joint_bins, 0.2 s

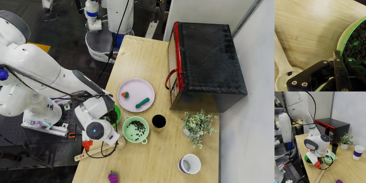R joints -10 6 -12 -154 38 149 -58, 348 -111 58, 0 30 -95, 0 95 30, 4. Camera 491 -404 1056, 4 46 -89, 100 -7 1

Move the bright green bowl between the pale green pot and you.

128 128 128 128 128 128 128 106
